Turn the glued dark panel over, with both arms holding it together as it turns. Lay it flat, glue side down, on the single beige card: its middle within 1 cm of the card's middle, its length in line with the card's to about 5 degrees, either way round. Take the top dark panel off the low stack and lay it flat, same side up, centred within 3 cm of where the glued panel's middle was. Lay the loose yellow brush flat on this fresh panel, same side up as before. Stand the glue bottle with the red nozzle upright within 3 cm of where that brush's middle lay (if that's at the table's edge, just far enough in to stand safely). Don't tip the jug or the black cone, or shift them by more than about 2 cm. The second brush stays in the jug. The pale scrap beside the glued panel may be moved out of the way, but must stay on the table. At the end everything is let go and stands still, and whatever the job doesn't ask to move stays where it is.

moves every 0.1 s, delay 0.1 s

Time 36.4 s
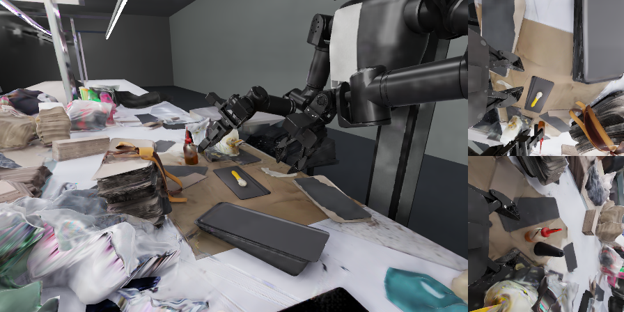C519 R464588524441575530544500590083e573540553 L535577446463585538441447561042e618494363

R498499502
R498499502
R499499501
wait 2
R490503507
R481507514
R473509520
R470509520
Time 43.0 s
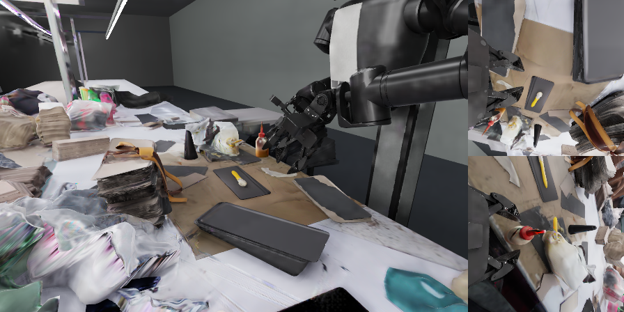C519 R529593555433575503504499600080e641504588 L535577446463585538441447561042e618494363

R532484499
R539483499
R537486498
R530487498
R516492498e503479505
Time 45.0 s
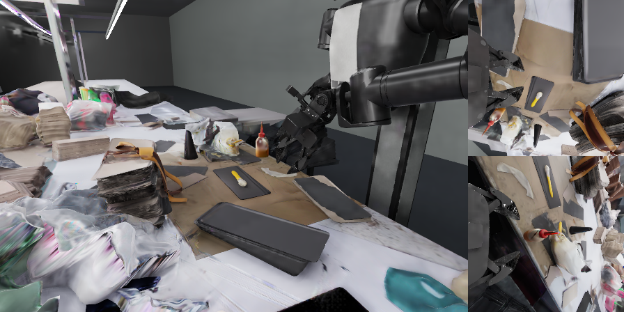C519 R546583555434575503504499600085e651485589 L535577446463585538441447561042e618494363

done
